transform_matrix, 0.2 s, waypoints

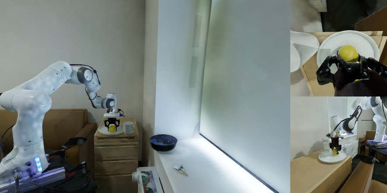R 675 205 22, 0 0 -100, -67 75 0, 66. Camera -207 -847 516, 79 60 -13, 61 -79 0
matrix: -0.746 -0.666 -0.001 0.675 -0.666 0.746 0.002 0.205 -0.001 0.003 -1.000 0.022; gripper: 0.066

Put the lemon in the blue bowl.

matrix: -0.758 -0.652 -0.004 0.667 -0.652 0.758 0.000 0.199 0.003 0.003 -1.000 0.082; gripper: 0.026
